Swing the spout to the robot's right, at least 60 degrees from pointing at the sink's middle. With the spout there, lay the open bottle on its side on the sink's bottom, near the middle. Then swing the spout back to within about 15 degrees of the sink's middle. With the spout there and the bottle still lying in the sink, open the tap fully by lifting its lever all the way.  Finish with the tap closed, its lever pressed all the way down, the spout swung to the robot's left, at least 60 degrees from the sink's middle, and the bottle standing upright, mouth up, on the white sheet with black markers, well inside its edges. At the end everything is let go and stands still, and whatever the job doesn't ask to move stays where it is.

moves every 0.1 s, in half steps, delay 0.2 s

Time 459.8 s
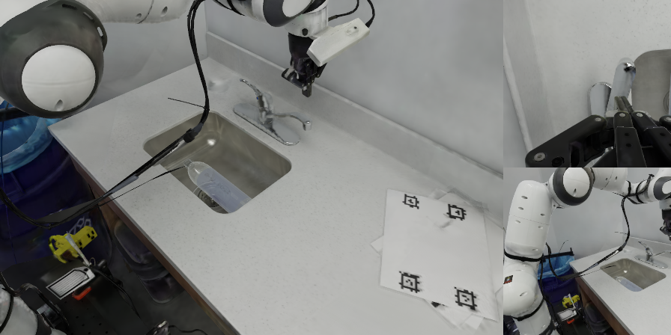C544 R536627441512599512422517440000e440553351

R552560548
R548574545
R534586533
R523592524
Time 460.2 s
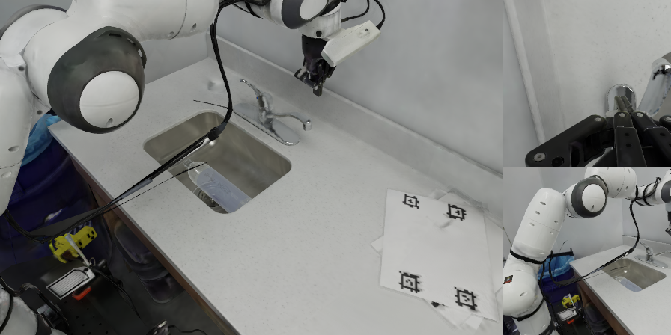C544 R543632447512599512422516440000e447563357

R514592516
R491556493
R466522467
R461498462
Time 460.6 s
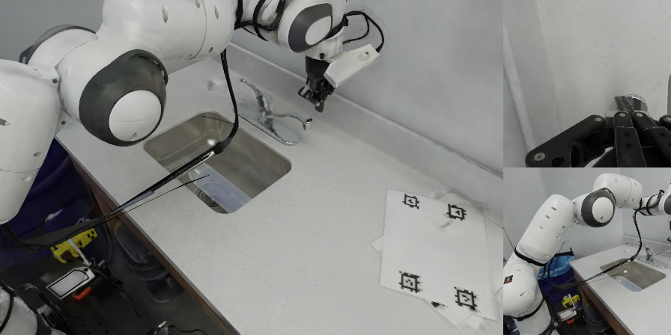C544 R546646450511599511422515440000e451570361

R437484448
R420482440502502498500
R405486431
R390492435
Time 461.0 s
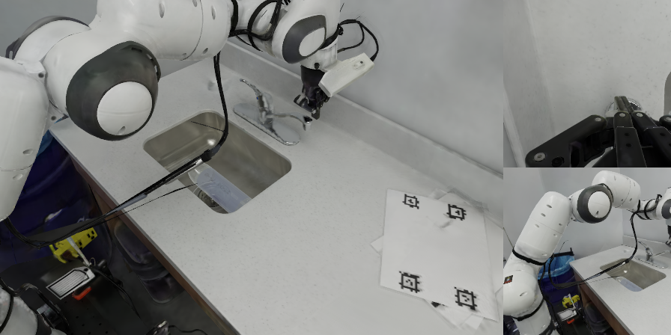C544 R543649447511599511422516440000e448565358

R379496440502504498500
R373498443500506498500
R396500452500508500500
R394500462500508500500
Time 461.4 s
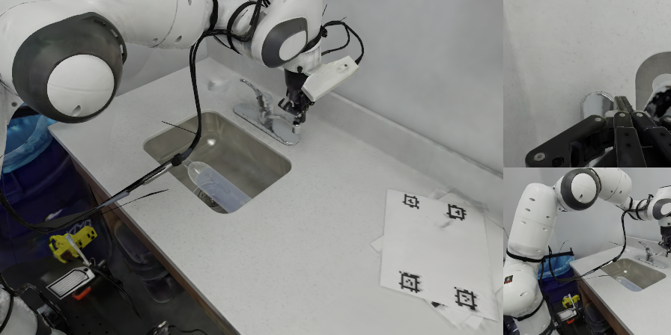C544 R532647441511599512422516439000e441554352

R393500470502508498500
R384500475502508498500
R406500476502508498500
R403500484502508498500
